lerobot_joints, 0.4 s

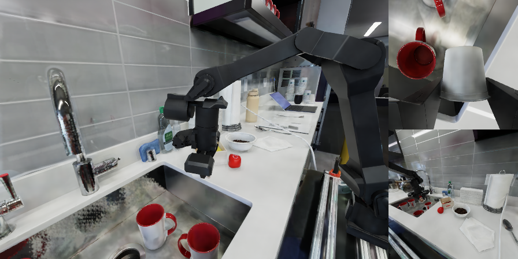R joints 26 110 89 -64 6 -2, 346 153 98, 11 -5 -99, 46 -88 10, 40. Camera 99 451 349, 65 -69 -31, -74 -68 -4
{"j1.pos": 26.4, "j2.pos": 109.9, "j3.pos": 88.9, "j4.pos": -64.5, "j5.pos": 5.7, "j6.pos": -1.8, "grip.pos": 47}

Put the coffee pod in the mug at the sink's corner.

{"j1.pos": 36.0, "j2.pos": 113.2, "j3.pos": 81.6, "j4.pos": -58.0, "j5.pos": 0.8, "j6.pos": 9.3, "grip.pos": 40}
